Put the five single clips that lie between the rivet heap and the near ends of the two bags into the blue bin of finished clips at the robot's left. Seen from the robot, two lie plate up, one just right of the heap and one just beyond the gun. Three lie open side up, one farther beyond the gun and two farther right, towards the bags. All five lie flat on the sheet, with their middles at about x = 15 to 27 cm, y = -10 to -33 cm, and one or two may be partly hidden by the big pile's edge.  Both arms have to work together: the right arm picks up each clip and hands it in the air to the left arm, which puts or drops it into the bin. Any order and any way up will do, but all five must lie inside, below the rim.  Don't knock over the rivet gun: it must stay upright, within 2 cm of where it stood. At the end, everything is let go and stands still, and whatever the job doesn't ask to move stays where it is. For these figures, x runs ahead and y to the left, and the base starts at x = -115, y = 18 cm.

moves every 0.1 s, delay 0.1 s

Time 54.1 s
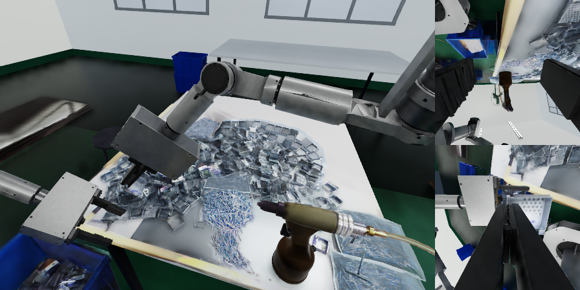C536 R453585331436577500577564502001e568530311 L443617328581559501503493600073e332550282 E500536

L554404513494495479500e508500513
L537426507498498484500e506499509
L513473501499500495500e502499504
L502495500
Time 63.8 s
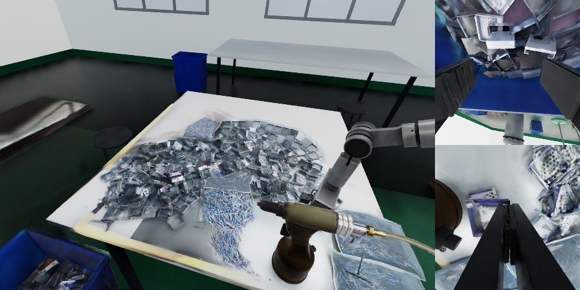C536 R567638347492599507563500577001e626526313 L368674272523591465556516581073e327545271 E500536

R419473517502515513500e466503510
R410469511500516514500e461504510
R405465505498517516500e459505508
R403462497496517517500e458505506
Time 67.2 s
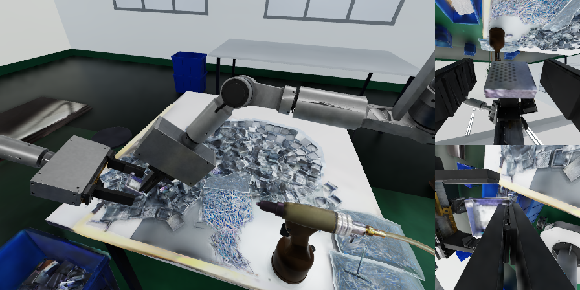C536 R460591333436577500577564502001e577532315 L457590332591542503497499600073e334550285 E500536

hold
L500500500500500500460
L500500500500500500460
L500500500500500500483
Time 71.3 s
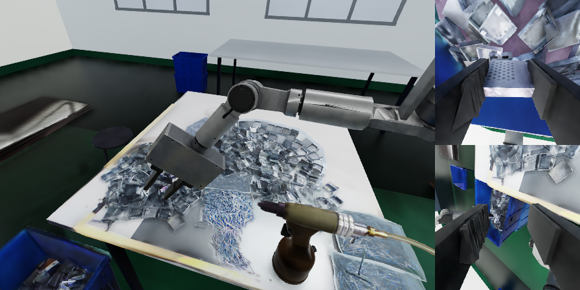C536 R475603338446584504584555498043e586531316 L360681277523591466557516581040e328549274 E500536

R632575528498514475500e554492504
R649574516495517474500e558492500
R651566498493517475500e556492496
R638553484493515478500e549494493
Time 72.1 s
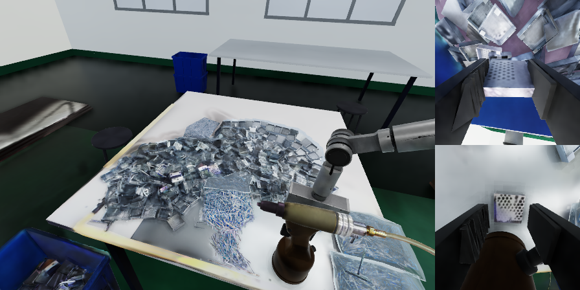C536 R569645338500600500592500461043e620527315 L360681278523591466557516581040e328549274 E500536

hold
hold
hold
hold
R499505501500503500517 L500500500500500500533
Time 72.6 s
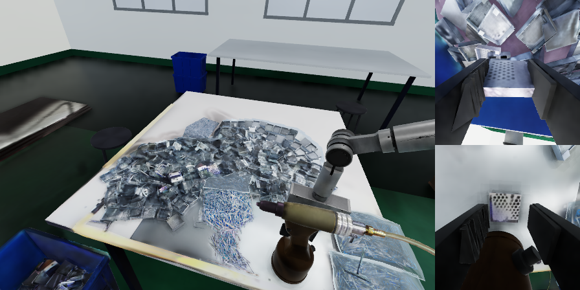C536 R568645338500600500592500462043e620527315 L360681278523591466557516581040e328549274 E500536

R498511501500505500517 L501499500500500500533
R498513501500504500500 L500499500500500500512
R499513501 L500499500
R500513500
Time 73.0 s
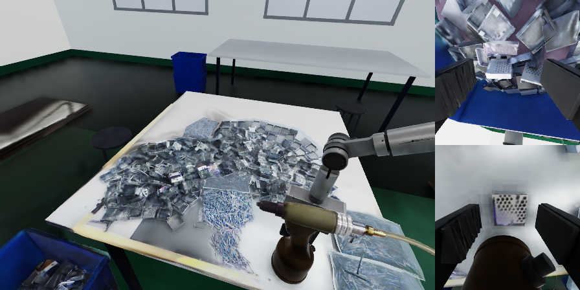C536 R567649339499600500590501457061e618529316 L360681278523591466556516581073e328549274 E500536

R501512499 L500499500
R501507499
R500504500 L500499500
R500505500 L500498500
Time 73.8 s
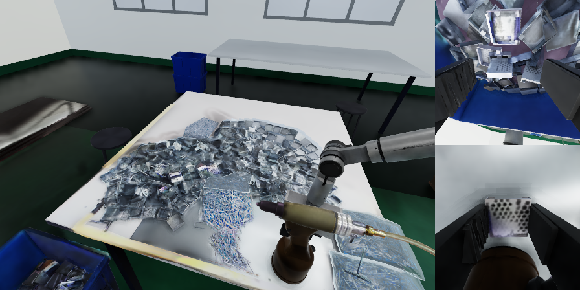C536 R567653339500600500590501456040e617532317 L359681278523591466557516581073e328549274 E500536

R500500500500500500491
R500494500 L500495500
R500488499 L500491500
R499486499 L500490501
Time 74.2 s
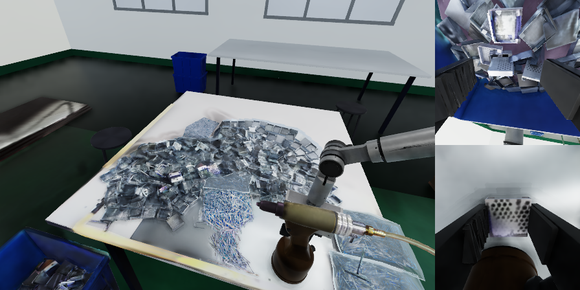C536 R567652338500600500590500456040e617531317 L359679277523591466557517581073e328548273 E500536

R499486500 L500490501
R499486500 L500490501
R499486500 L500490500
R500492501 L500495500
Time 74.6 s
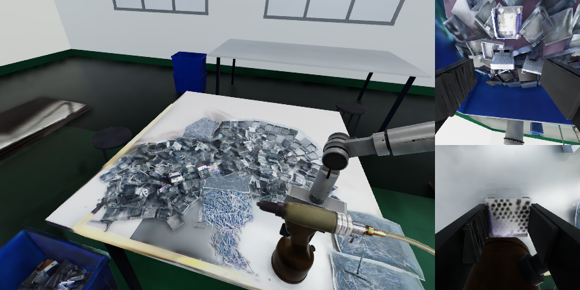C536 R567646338500600500590500456040e618528316 L360674278523591466557516581073e327545271 E500536

R500498501
hold
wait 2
R486495505501498502490e495500501
R449483517504493508490e481501504
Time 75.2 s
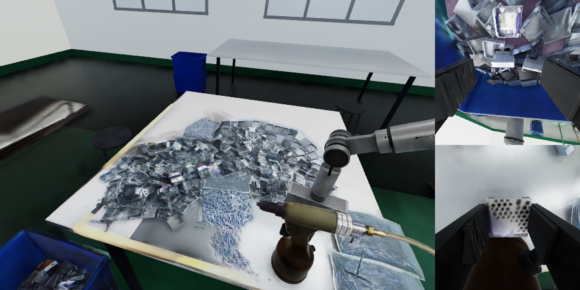C536 R566644339499600500590501457040e615527316 L360674278523591466557516581073e327544270 E500536

R403466525507488515490e464503506
R367448522509484520490e449505506
R346433507508481524490e439506503
R344423489506482526490e436507498
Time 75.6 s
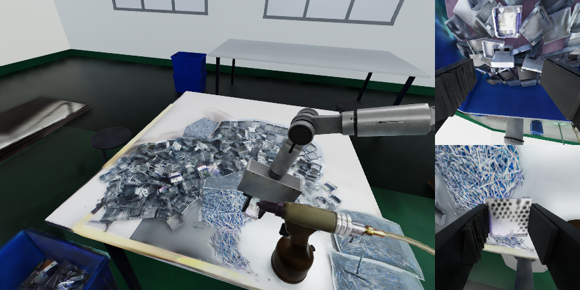C536 R512623348470595509593532481040e599528317 L359674278523591466557516581073e327544270 E500536

R356420472504483525490e437507493
R380426463501485523490e444506489
R413441464499489518490e458504489
R451465476499494510490e474503492
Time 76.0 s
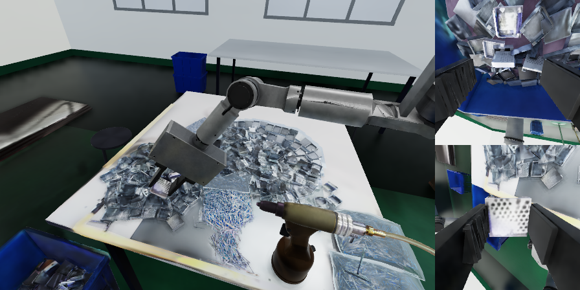C536 R460591334438578501578562501040e577530315 L359674277523591466556516581073e327544270 E500536

R482487489499498503490e490501497
R497498498
hold
hold
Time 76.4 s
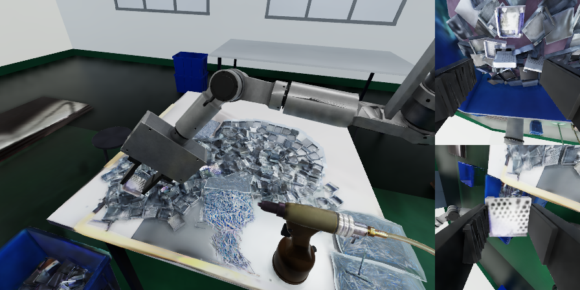C536 R456588332436577500577564502040e572531313 L359674278523591466557516581073e327545270 E500536

hold
L508498507501498499500e500501501
L530494525503493495500e501503503
L557485548506487491500e502506507
L580472566508483487500e504507509
L597454575508480482500e505508512
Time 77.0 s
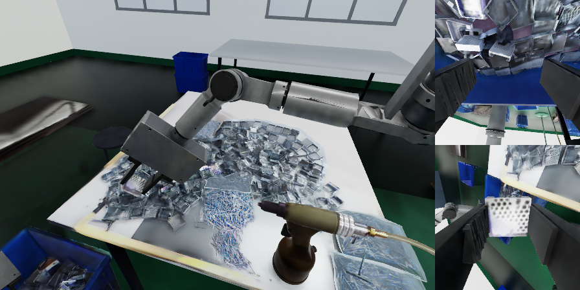C536 R456588332436577500577564502040e572531313 L381667296538590478541504591073e328546273 E500536

L607434574505479478500e507508514
L610415567502481475500e508507516
L605401555500484474500e509506517
L593393540498487474500e509503516
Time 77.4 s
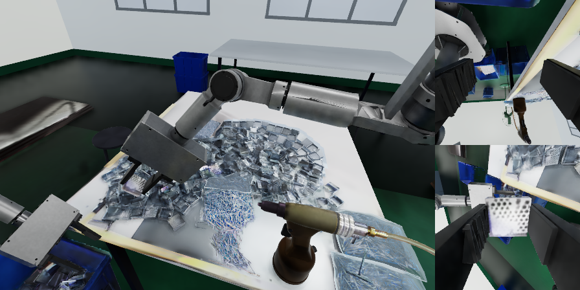C536 R456588332436577500577564502040e572531313 L428633325571570498510492599073e331549279 E500536

L577396523496491476500e508501514
L560408510495495480500e508501512
L542428503496498485500e506500510
L523458499498499491500e503500505
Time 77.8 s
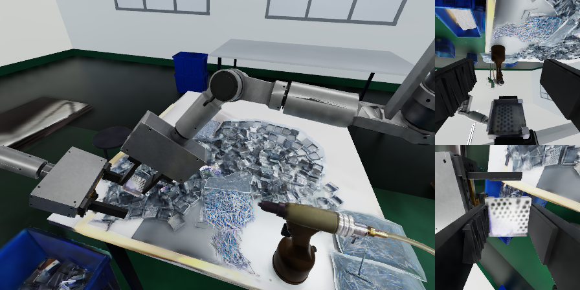C536 R456588332436577500577564502040e572531313 L455594332589545503498498600073e334550284 E500536

L508484499499500496500e501500501
L501497500
hold
hold
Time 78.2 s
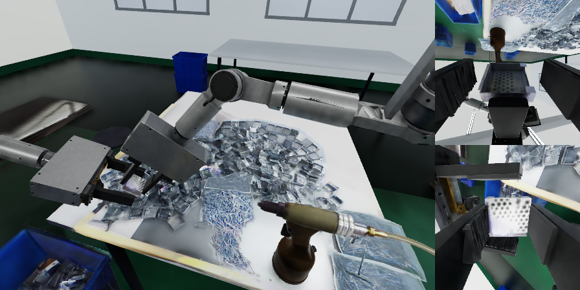C536 R456588332436577500577564502040e572531313 L457590332591542503498499600073e334550285 E500536

hold
L500500500501500500460
L500500500501500500460
L500500500500500500483
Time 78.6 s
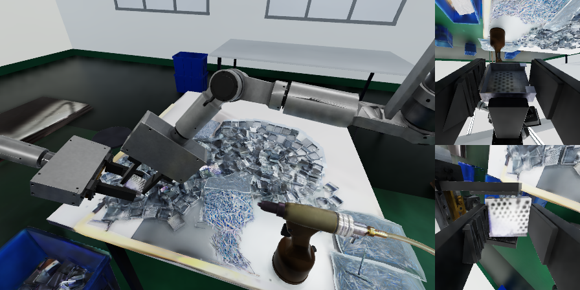C536 R456588332436577500577564502040e572531313 L457590332591542502498499600040e334550285 E500536

L500500500500500500490
L500500500500500500491
L500500500500500500491
R500500500500500500519
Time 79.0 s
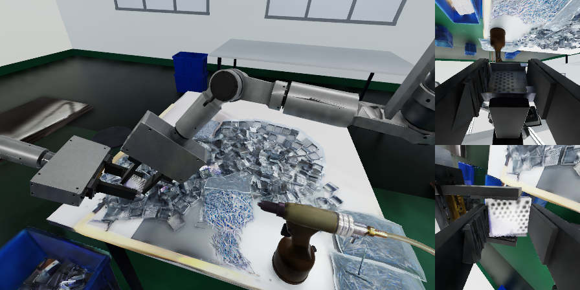C536 R456588332436577500577564502040e572531313 L457590332591542502498499600040e334550285 E500536

R500500500500500500519
R500500500500500500505
hold
hold
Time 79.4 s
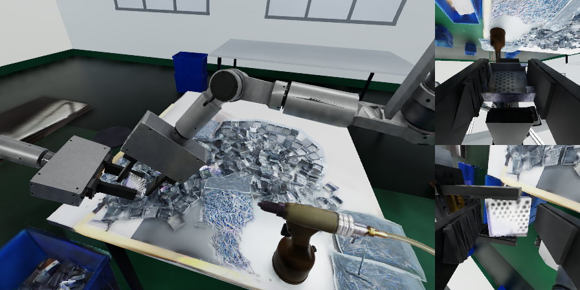C536 R456588332436577500577564502059e572531313 L457590332591542502498499600040e334550285 E500536

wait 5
L496511500501500503490e499500499
L482540501503500508490e497501496
L462574498504502515490e495501492
L440603487504505522490e494501490
L420619471505510526490e492501487
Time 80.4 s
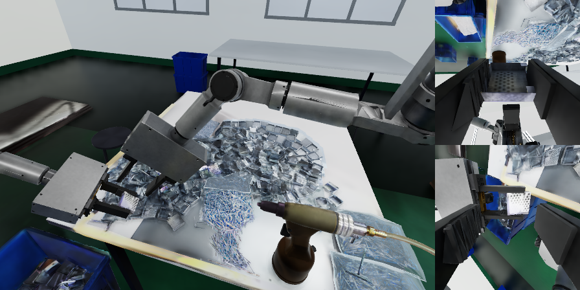C536 R456588332436577500577564502059e572531313 L443619330580560502503492600040e333550282 E500536

L402622451503515528490e492500486
L389613430499519529490e492498486
L384595415495522527490e493497487
L389570410493523522490e494496488
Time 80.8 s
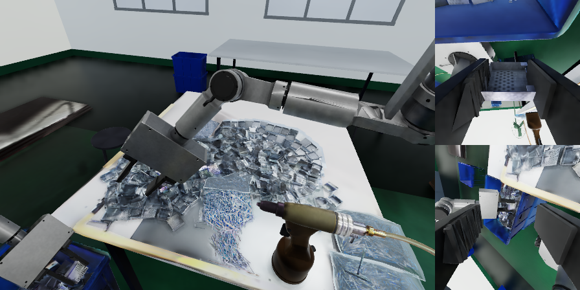C536 R456588332436577500577564502059e572531313 L397667302547587485535498594040e330550277 E500536

L403546415492521517490e495495490
L425527430492517512490e496496493
L456512457494510507490e498497496
L484503483497503502490e499499498
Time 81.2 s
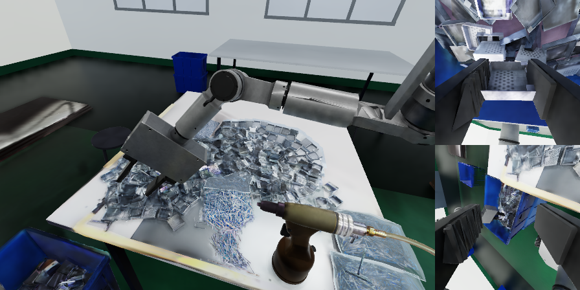C536 R455588332436577500577564502059e572531313 L364680272523591465556517581040e328548273 E500536

L497500497
hold
hold
hold
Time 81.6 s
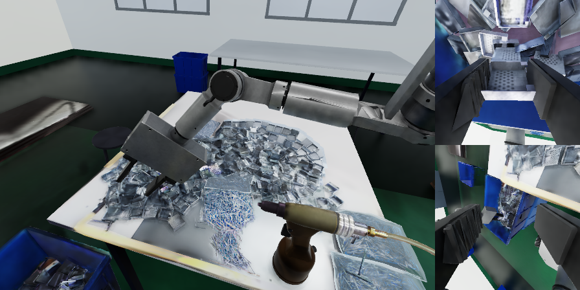C536 R456588332436577500577564502059e572531313 L363681273523591465557516581040e328548273 E500536

L500500500500500500533
L500500500500500500533
L500500500500500500512
hold
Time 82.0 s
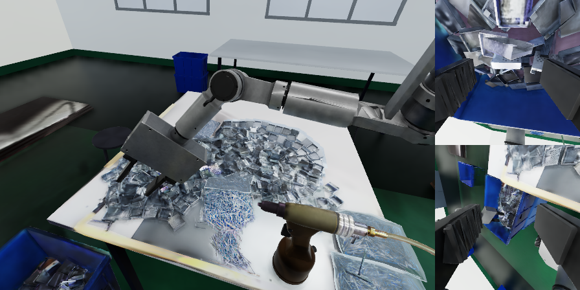C536 R456588332436577500577564502059e572531313 L363681273523591465557516581073e328548273 E500536

hold
hold
L500494500
L500488500
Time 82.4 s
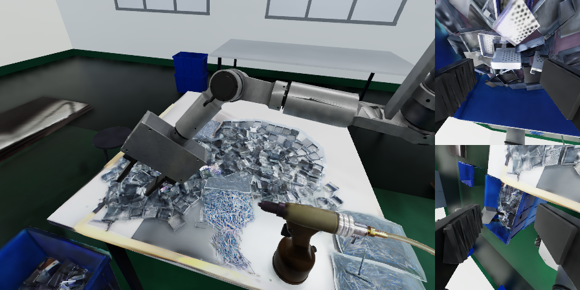C536 R456588332436577500577564502059e572531313 L363680273523591465557516581073e327547272 E500536

L500486501
L500486501
L500487501
L500487501
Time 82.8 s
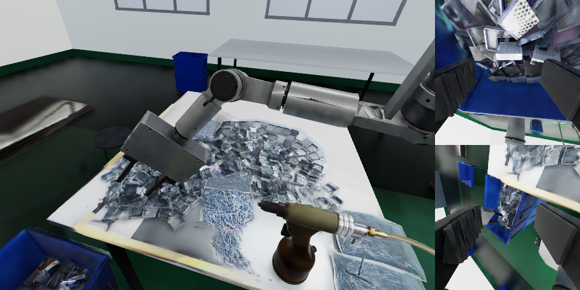C536 R456588332436577500577564502059e572531313 L363674272523591465557517581073e326543269 E500536

L500486500
L500486500
L500492501
hold
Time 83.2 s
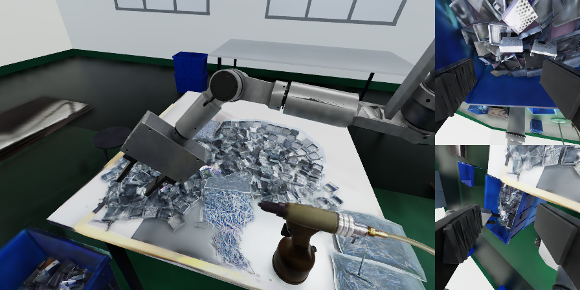C536 R456588332436577500577564502059e572531313 L363669273523591465557516581073e326540267 E500536

hold
hold
hold
hold
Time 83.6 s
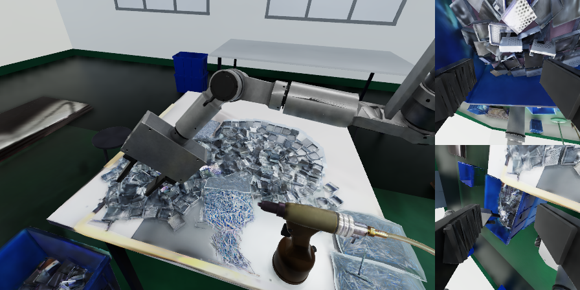C536 R456588332436577500577564502059e572531313 L363669273523591465556516581073e326540266 E500536

hold
hold
hold
hold
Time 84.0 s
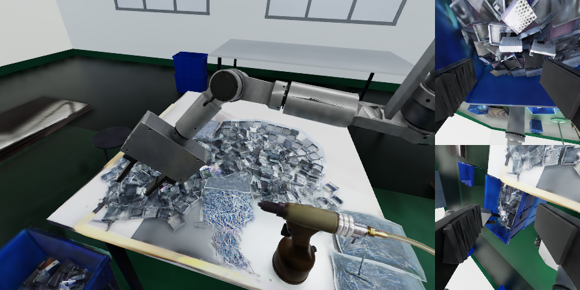C536 R456588332436577500577564502059e572531313 L363669273523591465556516581073e326540266 E500536

hold
hold
hold
hold
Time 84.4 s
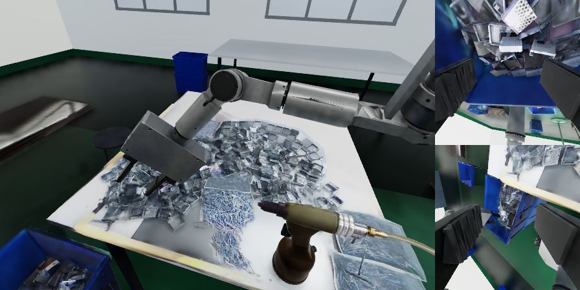C536 R456588332436577500577564502059e572531313 L363669273523591465556516581073e326540266 E500536

done
